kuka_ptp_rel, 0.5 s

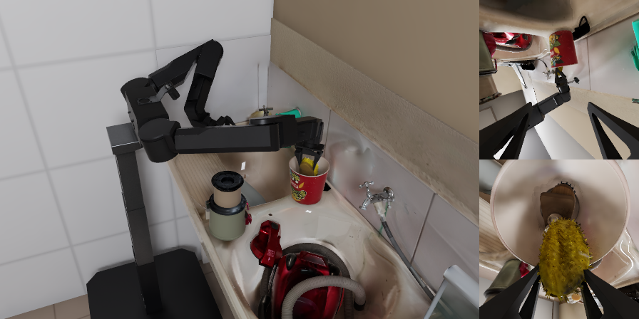R joints -103 35 121 -64 -104 22 82, 540 -294 440, -10 -11 -99, 71 -70 0, 52. L joints -74 -170 44 139 -45 -59 -61, 333 -23 470, 62 -75 -22, 78 60 17, 84. Camera -212 -1445 1393, 31 76 -56, 93 -38 0

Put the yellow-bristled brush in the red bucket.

R: PTP_REL {A1 -0.09, A2 -0.15, A3 0.10, A4 -0.13, A5 0.37, A6 -0.19, A7 -0.04}
R: GRIP(77.9)
L: PTP_REL {A1 -0.06, A2 0.11, A3 -0.01, A4 0.05, A5 -0.10, A6 0.01, A7 -0.01}
L: GRIP(85.4)
